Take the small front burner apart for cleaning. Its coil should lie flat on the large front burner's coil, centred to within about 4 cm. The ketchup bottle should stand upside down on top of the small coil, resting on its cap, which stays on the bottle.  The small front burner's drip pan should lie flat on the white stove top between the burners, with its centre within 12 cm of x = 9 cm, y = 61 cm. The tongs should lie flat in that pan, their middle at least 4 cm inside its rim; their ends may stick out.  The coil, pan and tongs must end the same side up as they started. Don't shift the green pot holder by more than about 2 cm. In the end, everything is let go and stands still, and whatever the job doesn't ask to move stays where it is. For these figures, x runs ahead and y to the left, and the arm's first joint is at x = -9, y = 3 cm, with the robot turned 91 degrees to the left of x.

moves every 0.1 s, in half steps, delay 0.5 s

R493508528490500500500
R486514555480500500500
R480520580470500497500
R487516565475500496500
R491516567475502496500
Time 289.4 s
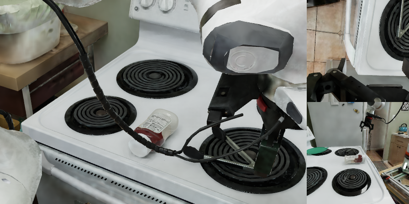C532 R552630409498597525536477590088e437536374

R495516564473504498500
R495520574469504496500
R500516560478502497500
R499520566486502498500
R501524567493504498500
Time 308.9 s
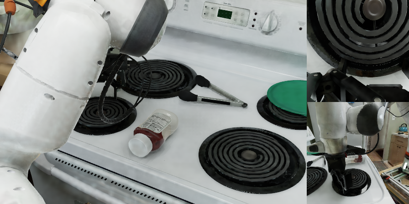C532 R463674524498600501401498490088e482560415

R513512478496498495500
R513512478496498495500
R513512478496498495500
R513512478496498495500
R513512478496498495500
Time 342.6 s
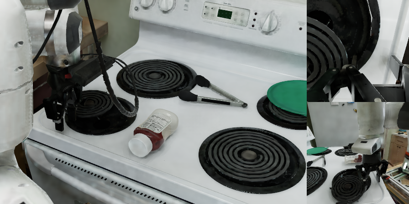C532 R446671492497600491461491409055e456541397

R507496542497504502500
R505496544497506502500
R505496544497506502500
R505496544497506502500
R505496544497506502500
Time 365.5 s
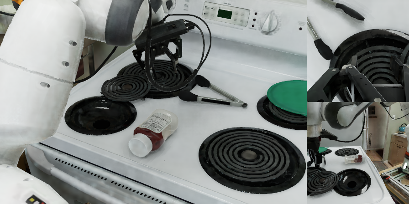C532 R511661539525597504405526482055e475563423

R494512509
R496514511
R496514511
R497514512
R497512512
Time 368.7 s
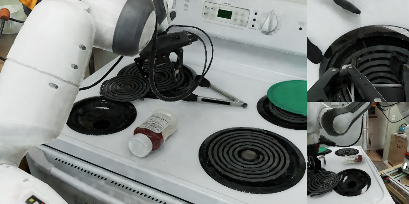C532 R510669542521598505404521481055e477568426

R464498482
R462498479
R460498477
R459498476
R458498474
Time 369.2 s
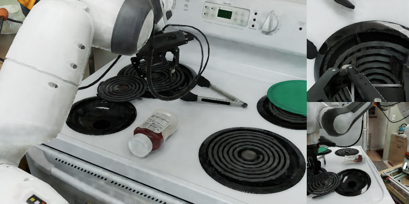C532 R507669543520598505404521480055e476568426

R460498473
R458498471
R458498471
R458498471
R458498471
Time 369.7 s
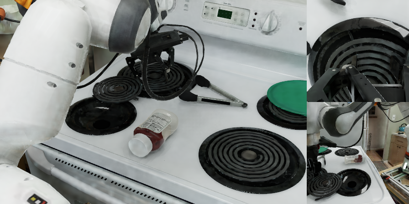C532 R504669543520598505404521480055e475567426

R458498471
R458498471
R458500471
R460502470
R460504470
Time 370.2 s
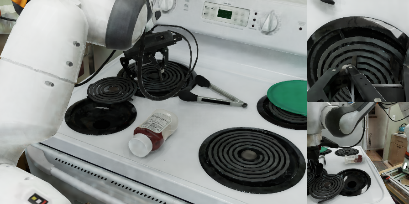C532 R500669542520598506404521480055e473566426

R460506470
R460506470
R458508471
R464508472
R470508473
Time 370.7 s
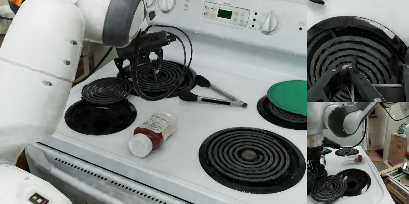C532 R496669542520598506404521480055e472564425

R484502475
R492496476
R470478473499498496500
R447462470498492491500
R419462466500488490500
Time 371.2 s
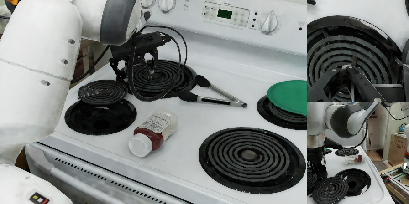C532 R492669541520598506404521480055e471563425

R401464462502486486500
R407472463502488486500
R417474463504490485500
R428472464505490484500
R442470469505492484500
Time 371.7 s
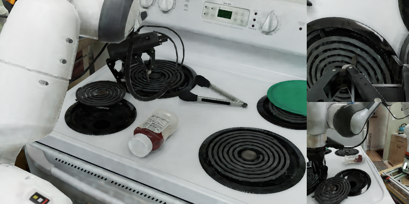C532 R489668540520598506405521478055e470562424

R443470471505490484500
R448470474505492484500
R456470478506492485500
R464470482506494485500
R483472488506496488500
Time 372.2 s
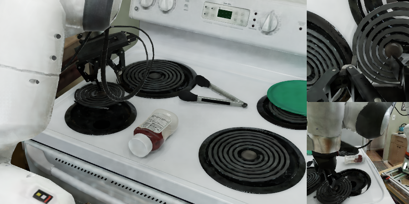C532 R469667535523597507407524471055e463557421

R492474489506496488500
R496476491507498490500
R494478492506498491500
R494478492506498491500
R492476493506498491500
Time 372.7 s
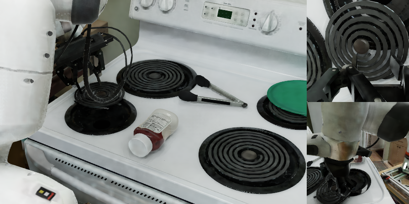C532 R456667532527596509410528466055e458554419

R494476495506498491500
R494478495506498491500
R499476496506498491500
R505474496506500491500
R509472498506500491500
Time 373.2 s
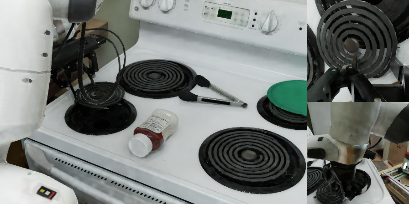C532 R453668530528596510411530465055e457553418

R513472500506500491500
R513472500506500491500
R513472500506500491500
R510474497505500494500
R506482495
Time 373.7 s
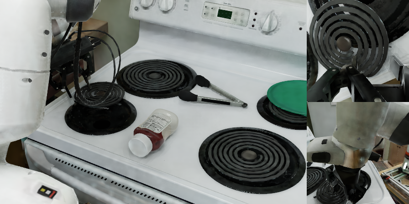C532 R450669530528595510412530464055e456553418

R506490495
R505498496
R504504499
R503506500
R500504503
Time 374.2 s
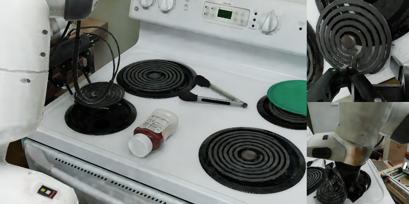C532 R451666530531594513413534465055e456552417

R498502504
R495502504
R498502504
R498502504
R500502503
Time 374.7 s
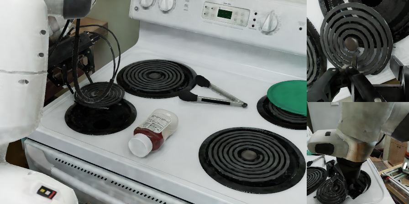C532 R452665529532594513413535465055e456551416

R500502503
R500502503
R512502476
R526500451
R534498432
R539492413
R541488402
R535486401
R522494423
R509504446
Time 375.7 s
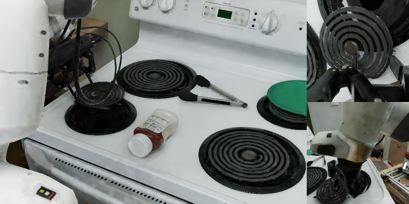C532 R453666527532594512413534465055e456550414

R499510468
R496512481
R497510490
R501508494
R503504500
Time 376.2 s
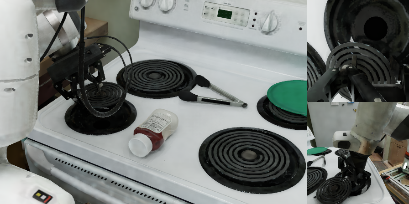C532 R460667515533594513413535466055e456545406

R505502504
R507500510
R509500516
R512500519
R514500525
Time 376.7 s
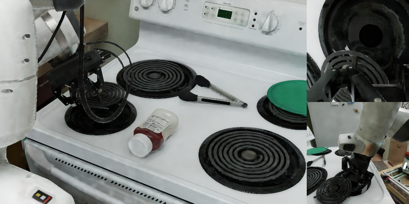C532 R460669512532594512413535465055e455544405

R513500528
R514500529
R514500529
R516500528
R516500528
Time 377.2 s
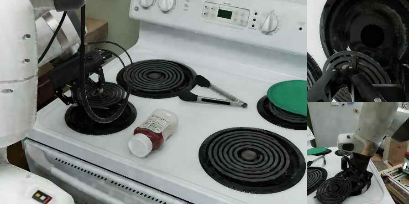C532 R461669512532594512413535466055e456544405

R519500528
R519500528
R519500528
R517500522
R515500516
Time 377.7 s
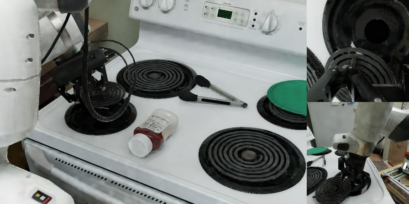C532 R462669515532594513412534467055e457546407

R503498498
R494494479
R473486500
R453478520
R451476524
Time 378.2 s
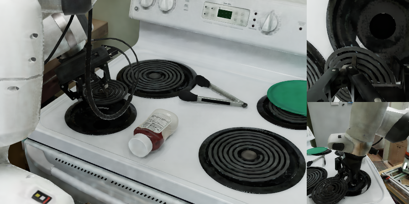C532 R463669518531594513412534466056e458547408

R452482539
R461494544
R468504547
R474508545
R477508540
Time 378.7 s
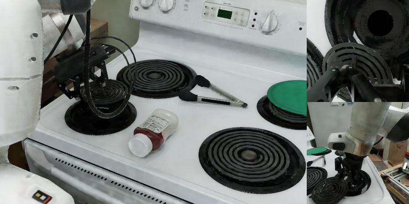C532 R460667520531594514413534465056e457547409

R484506529
R490508520
R496512511
R498510507
R497512502
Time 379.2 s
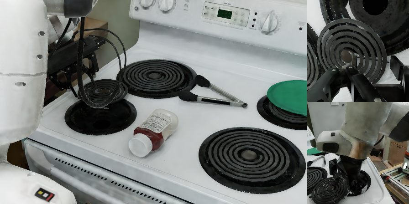C532 R454666527531594514413534464056e457550413

R497510500
R497510500
R497508500
R498506501
R498506501
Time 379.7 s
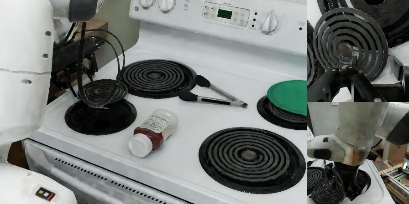C532 R453668530530594514413533464056e458553417

R498504501
R497504500
R497504500
R497504500
R497504500
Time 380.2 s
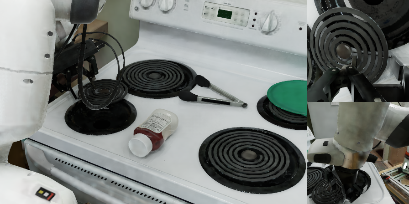C532 R453670531530594513413533464056e458553418

R497504500
R499504498
R499506498
R499506498
R499506498
R499506498
R499506498
R499506498
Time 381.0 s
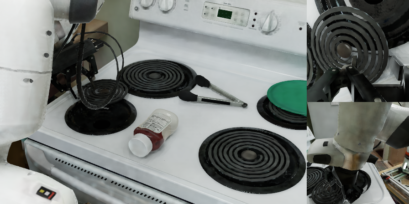C532 R453670531532594514413534465056e457554419

R513502500
R527500502
R536500505495500504500
R545498506495500506500
R500500500500500500500
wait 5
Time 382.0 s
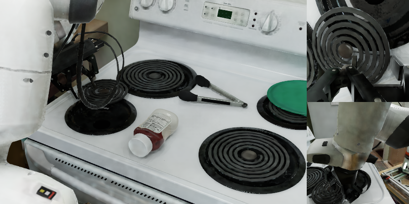C532 R454670531532594513413535466056e457554419

R517500502498500501500
R532500506496500505500
R542498509496500508500
R548498511494500512500
R548496511494498509500
R548494511495498506500
R546486511501498494500
R544478512506498485500
R540468510511498474500
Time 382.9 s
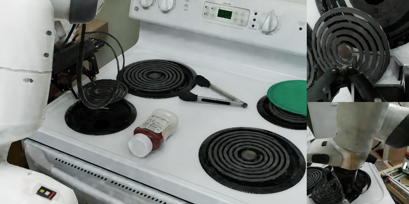C532 R454670531531594513412533466056e458554419

R536460508514498465500
R532454506517500460492
R530448503519500458492
R528446501520500457490
R532442503522500453500
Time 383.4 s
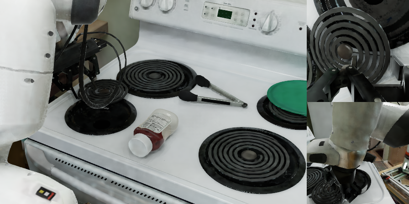C532 R454670531530595512412532465056e458554419

R530444500522500453494
R532444499523500450500
R533448498522500453494
R536454501521502454500
R538462501517502460495
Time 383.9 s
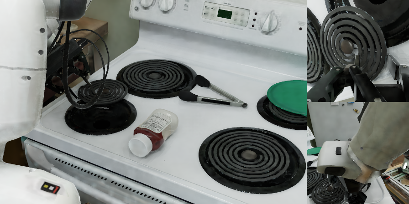C532 R452669531550584519422553468046e452554420

R534472499515502464500
R528482497508502477500
R522486496503502488500
R519482498
R520478500
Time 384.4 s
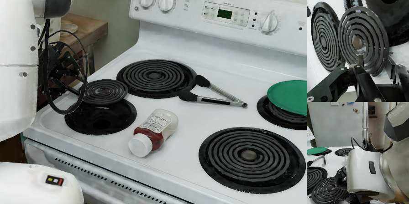C532 R452664531571564530440577476038e446554421

R518472501500500500492
R514468502500500500492
R511464502498498501487
R512458499498498501493
R510462497497498500495
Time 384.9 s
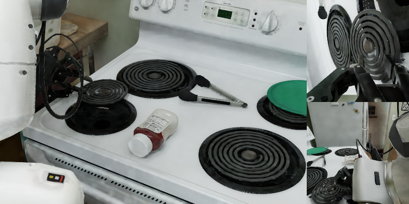C532 R456664531578554532450584480037e444556422

R511466494
R508470491
R508474491
R508474491
R508474491
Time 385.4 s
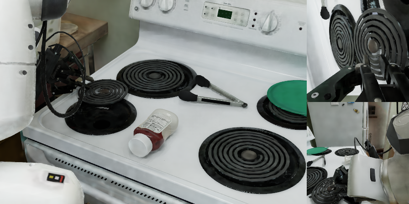C532 R457662532578553532450585482022e444556422

R507476490
R504484489
R498496487
R496504488
R494510489
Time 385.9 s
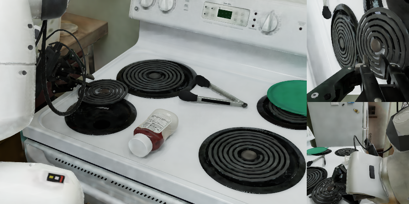C532 R458661533579553532450585481022e444555422

R496508495
R497506500
R500502503
R499502506
R499502506
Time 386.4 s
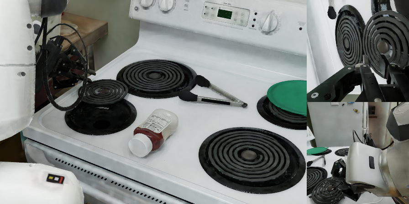C532 R459657532579553532451585480022e445553420

R499500506
R498500504
R498500504
R498500504
hold
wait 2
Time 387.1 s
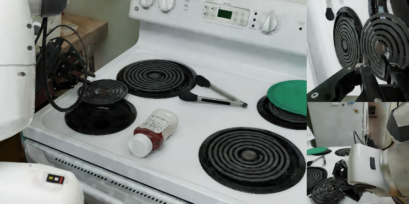C532 R459658531578554531450584479022e445553419

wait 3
R498506501494500515511
R497510500489502528511
R500508500484502539521
R503500500482500543512
R502500499482500543522
R499502496482500543512
R495510494482500543520
R495516494482498543510
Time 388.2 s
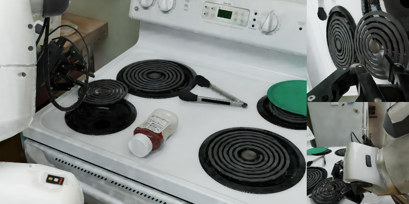C532 R457660531575559530445581478033e445553419

R495522494481498544516
R495524494481498544508
R495528496481498544514
R492532499482498546507
R495538504487498532506
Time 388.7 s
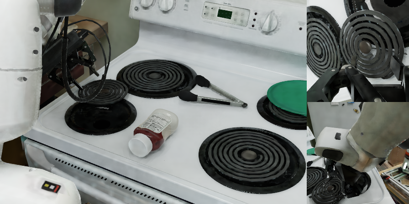C532 R457662532552583520421555472061e452551416

R498542507492498519500
R496542505496498508500
R491540504
R492532503
R497526502
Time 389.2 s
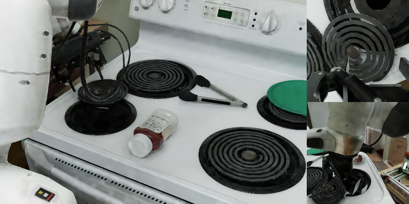C532 R457664530525596510409527468080e458552416

R501522502
R504520502
R507516502
R508514504
R512512506
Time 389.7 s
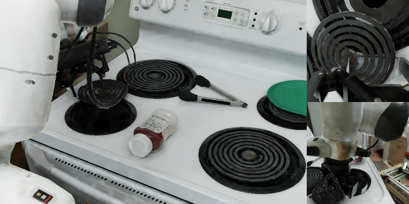C532 R456670531519598508408521467080e461554418

R515512506
R518510507
R519510508
R520510507
R520510507
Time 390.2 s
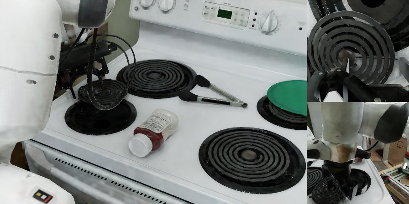C532 R456671531518598508408520467080e462555419

R516510505
R515510504
R515510504
R515510504
R515510504
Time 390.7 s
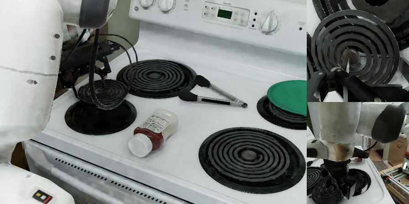C532 R457671532518598508407520468080e462555419

R515510504
R515510504
R515510504
R515510504
R515510504
R515510504
R515510504
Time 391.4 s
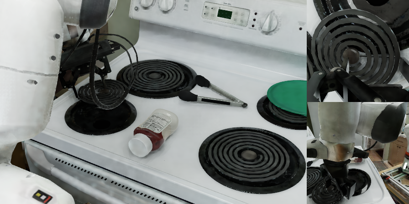C532 R457671532518598508408520467080e462555420

R515510504
R503508498
R492506493
R491504492
R490508490
R489510488
R489512488
R492512489
R494510492
R497508492
R499504496
R502504496
R506504498
R509504498
R511502502
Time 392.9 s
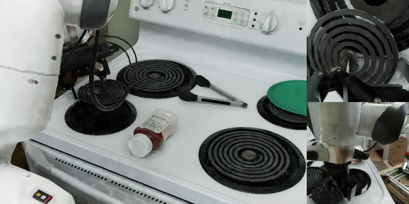C532 R457672531518598507408519466080e462556420

R514502502
R512502503
R515502504
R515502504
R515502504
R515502504
R515502504
R515502504
R514502505
R514502505
R514502505
R514502505
R515502504
R514502505
R515502504
R514502505
R522500506501500494500
R532496509501500492500
R536494511503500490500
R538492511503500490500
R540482513506502481500
R540472513510502473500
R538460511514504462500
R536452508518504454500
